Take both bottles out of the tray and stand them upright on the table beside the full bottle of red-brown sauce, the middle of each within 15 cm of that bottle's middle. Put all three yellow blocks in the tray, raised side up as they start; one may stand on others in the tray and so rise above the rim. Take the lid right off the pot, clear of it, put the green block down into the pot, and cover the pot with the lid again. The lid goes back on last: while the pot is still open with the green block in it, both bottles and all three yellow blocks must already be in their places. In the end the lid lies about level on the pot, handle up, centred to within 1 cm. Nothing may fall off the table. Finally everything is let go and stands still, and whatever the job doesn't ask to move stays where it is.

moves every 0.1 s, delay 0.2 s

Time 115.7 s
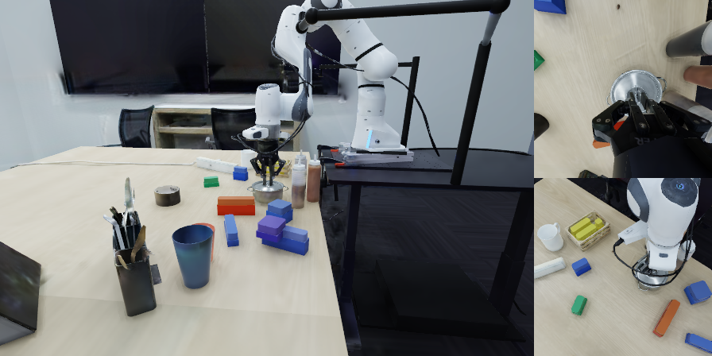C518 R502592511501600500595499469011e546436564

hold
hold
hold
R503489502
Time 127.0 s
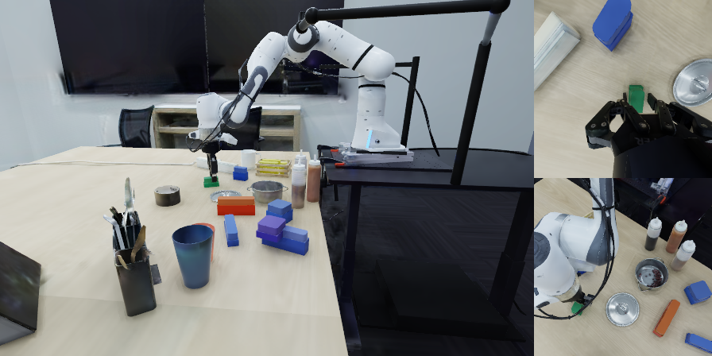C518 R444600550503600500530499405050e533463575

R493504498500501503460
R495504498500501502463
R496503498500500501472
R496503499500500501475
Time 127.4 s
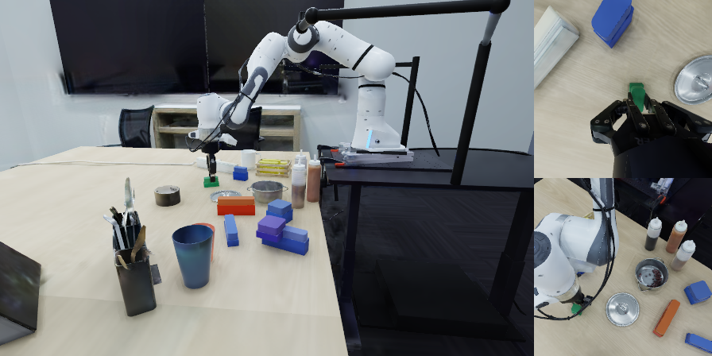C518 R442601549501600500530500404027e533464575

R496503499500500501475
R497503499500500501475
R497503499
R498503499
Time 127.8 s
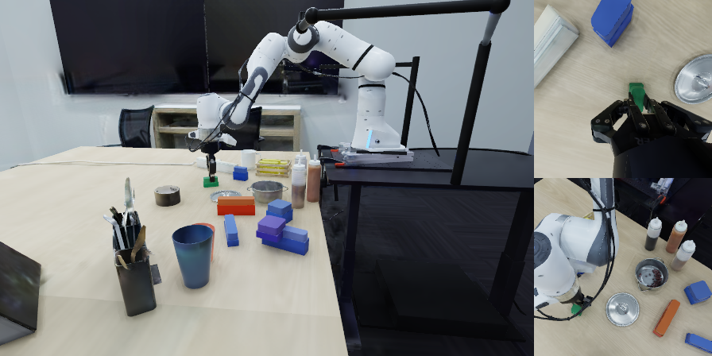C518 R442601549501600500530500404025e533464575

R499503499
R499503500
R500503500
R500503500
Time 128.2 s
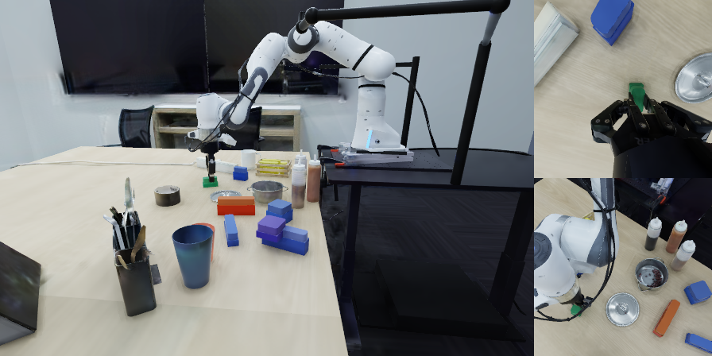C518 R441601549500600500530500405025e533464575

R503493500
R507484501
R512462499
R518441498
R533429490500498499490
R549425482500497498490
R569441474500495497490
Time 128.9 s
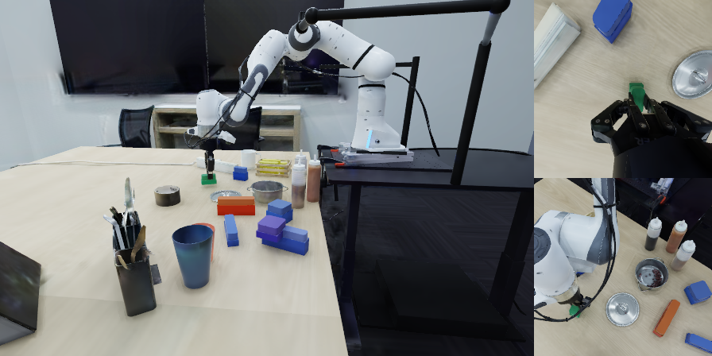C518 R440595548498600500530501405025e534460574

R583458469500494496490
R591474467501493497490
R593483467501493497490
R593486467502492498490
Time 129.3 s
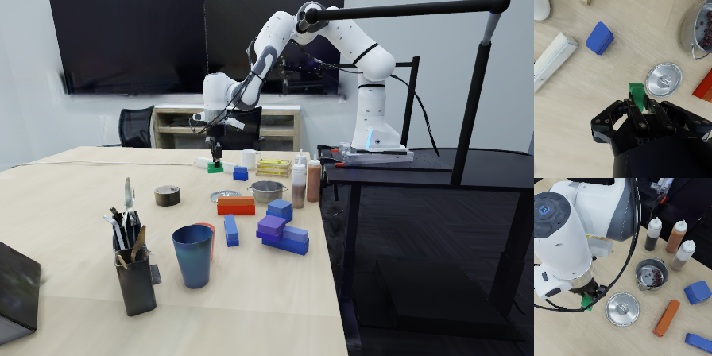C518 R455581536498600498535499406025e541443572

R591485468502492499490
R588484470502492500490
R587483471502493500490
R575487477502494500490
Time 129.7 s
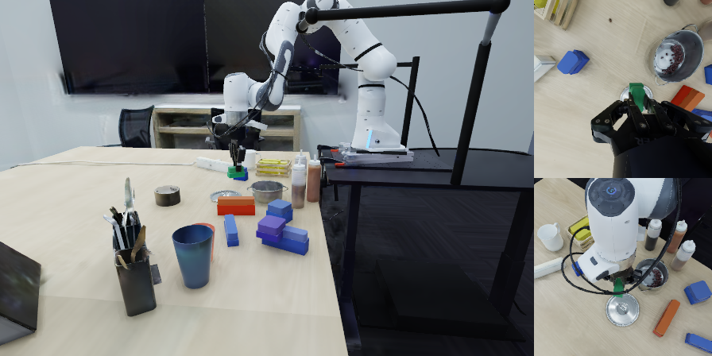C518 R475582524500600498541498409025e546435568

R564490482502495500490
R546495492502496500490
R532499500502497501490
R520500507503498501490e511490492
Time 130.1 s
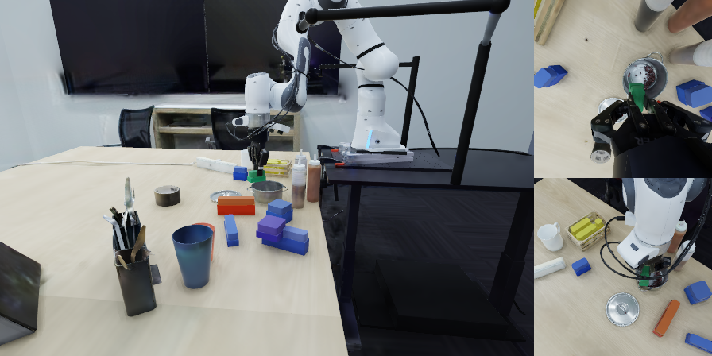C518 R495583512501600498547498412025e551430562

R514499511
R511496509
R510494507
R509493507
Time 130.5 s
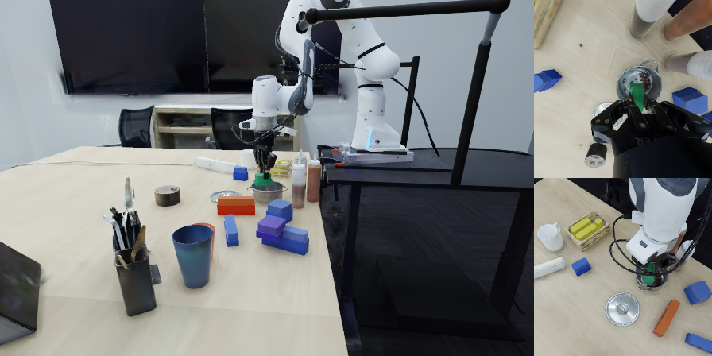C518 R499585512500600499548499413025e552430560

R509493507
R509493507
R508492506
R506491505
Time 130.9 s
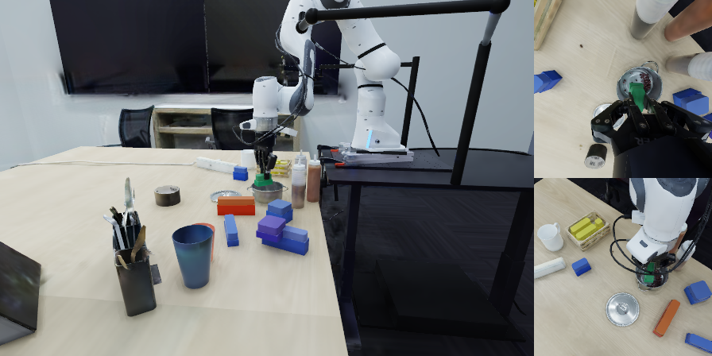C518 R499586513500600499549499413025e552429559

R503492504
R502495502
R501498501
hold
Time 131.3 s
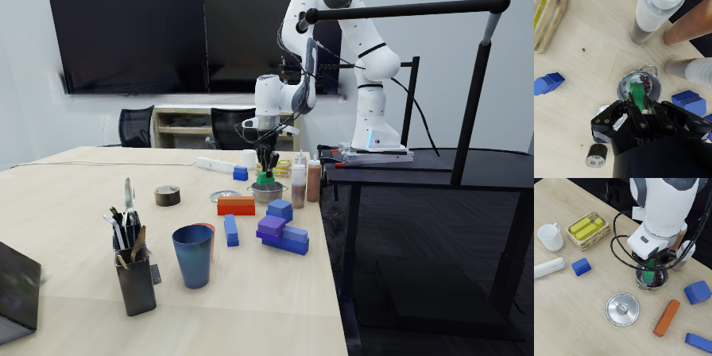C518 R501584514500600500549500413025e554428560

R500502500
R499502499
R499502499
R499502499
R499502499
R499502499
R499502499
R499502499
R499502499
R499502499
R499502499
R499502499
R499501499
hold
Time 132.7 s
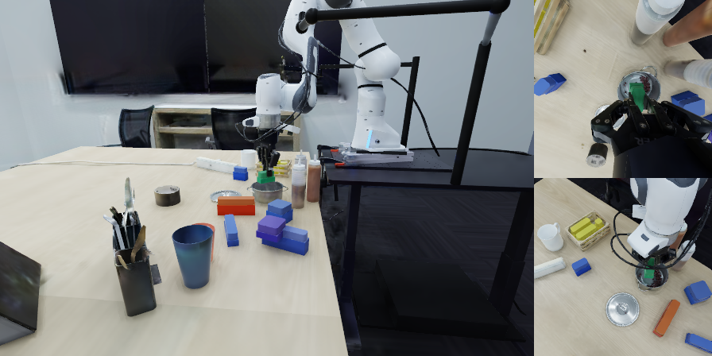C518 R501583514500600500549500413025e554427560

hold
hold
hold
hold
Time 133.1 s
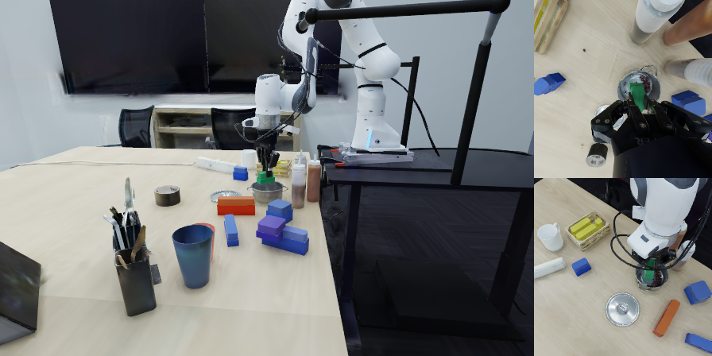C518 R501584514500600500549500413025e554428560

R497502498500488500490
R494505496500476500490
R493507496499469499490
R492509497499466499490
R493514499499475499490
R495518500499485499490
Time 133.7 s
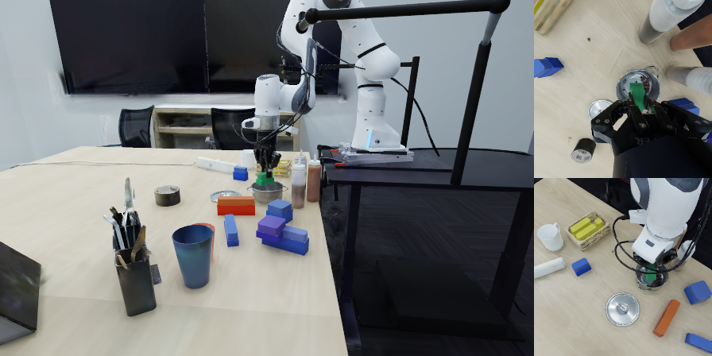C518 R500584512499600501566501425025e553429560

R497523499499492499490
R498526499499495500490
R497527499499497500490
R496526499498498501490
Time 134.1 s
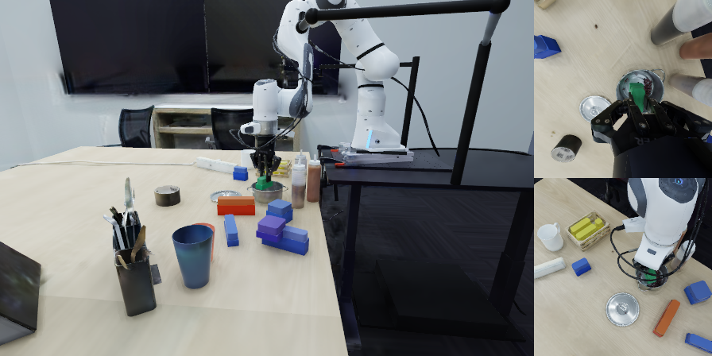C518 R499589512501600501576500435025e549433561

R496522496498498502490
R496519496497499502490
R496513495498499502490
R496509496498500502490
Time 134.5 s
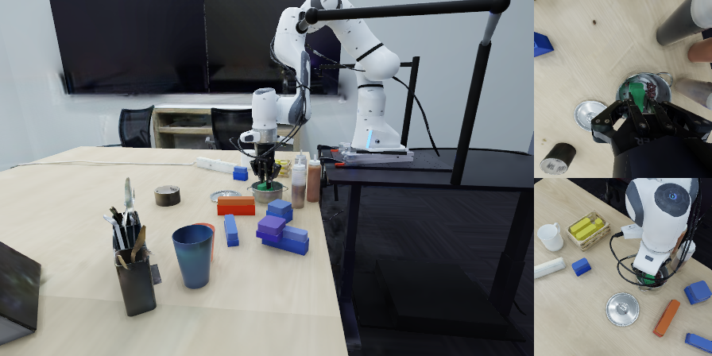C518 R500596513502600502577500437025e546438560

R496505496498500502490
R496502496497500502490
R498501497497500502514
R499501498497500502511
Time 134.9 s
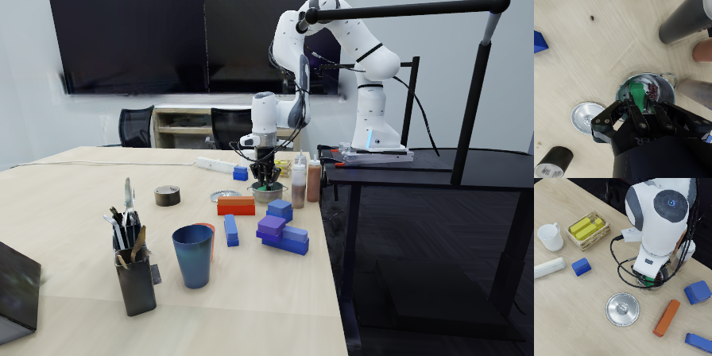C518 R499599513502600502578500437025e544440559

R499501498497500502511
R499501498498500502505
R499501498498500502500
R499501498498500502500
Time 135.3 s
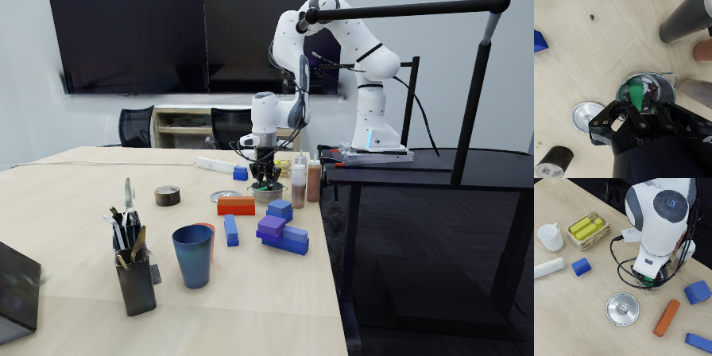C518 R499599513502600502578500437037e544440559

hold
R502501499
R503500500
R502499500
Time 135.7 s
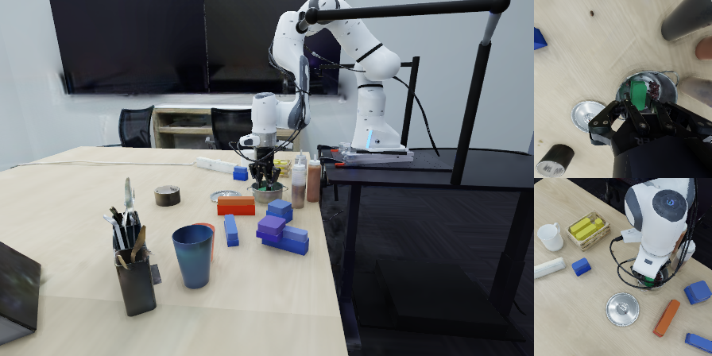C518 R499599512500600500578500437037e544440559

R501498501
R500498501
R500498501
R500498501
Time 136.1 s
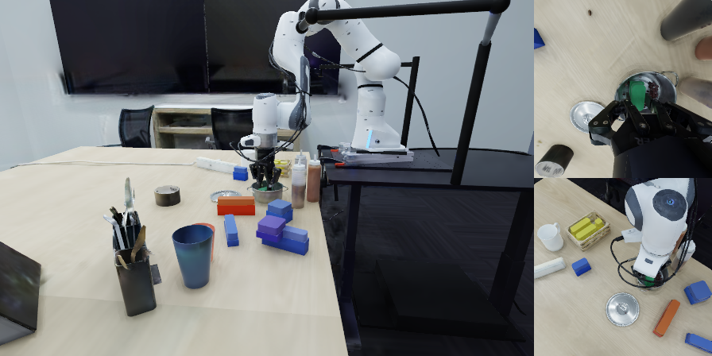C518 R499599512500600500578500437037e544440558

R500498501
R500498501
R500498501
R500498501
R500498501
R500498501
R501498501
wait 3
R503491502
R506482503
R506465503
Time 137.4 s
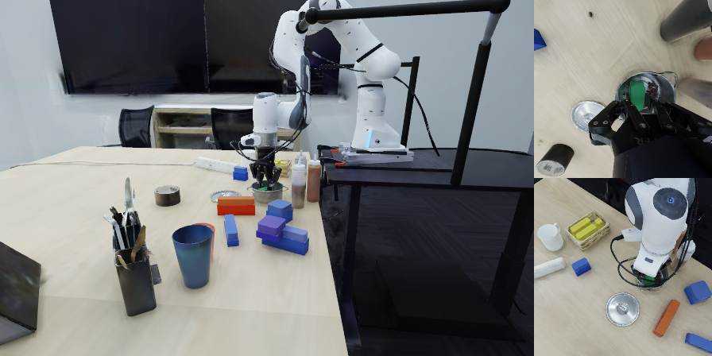C518 R499599512500600500578500437037e545439559

R506451503
R494454503500497499500
R482463505501494498500
R459480506501488498500
